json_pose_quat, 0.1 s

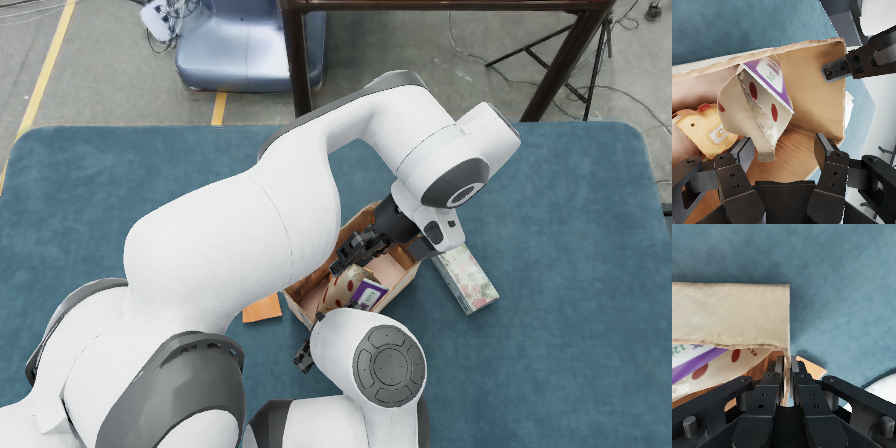R 377 13 150, 25 24 -94, -75 66 -3, 5. L 488 -27 155, -39 58 -72, -43 58 69, 55. Camera 249 -23 888, 39 3 -92, 6 -100 -1
{"right": {"position": [0.377, 0.013, 0.150], "rotation": [0.165, -0.407, 0.897, 0.059], "gripper": 0.005}, "left": {"position": [0.488, -0.027, 0.155], "rotation": [0.105, 0.284, -0.883, -0.360], "gripper": 0.055}}

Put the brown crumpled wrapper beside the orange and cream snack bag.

{"right": {"rotation": [0.165, -0.406, 0.897, 0.059], "gripper": 0.000}, "left": {"position": [0.485, -0.029, 0.141], "rotation": [0.124, 0.284, -0.871, -0.381], "gripper": 0.045}}
